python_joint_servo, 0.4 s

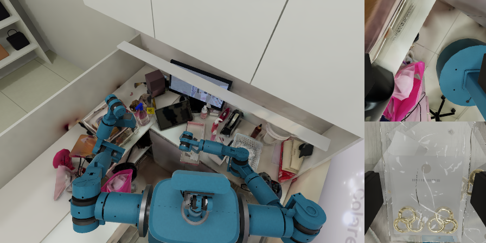R joints 157 -113 -4 52 58 -86 -68, 478 0 27, 19 -12 -97, -55 -83 0, 61. L joints -132 -79 114 -114 -42 141 -46, 470 405 230, 4 -3 -100, -2 -100 3, 72. Camera -110 48 1288, 53 2 -85, 8 -100 2
right.servo_j([2.743, -1.972, -0.069, 0.907, 1.011, -1.501, -1.191])
right.gripper.move(0.061)
left.servo_j([-2.300, -1.377, 1.982, -1.994, -0.731, 2.463, -0.802])
left.gripper.move(0.072)

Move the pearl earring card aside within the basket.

right.servo_j([2.748, -1.960, -0.022, 0.940, 1.009, -1.516, -1.183])
right.gripper.move(0.059)
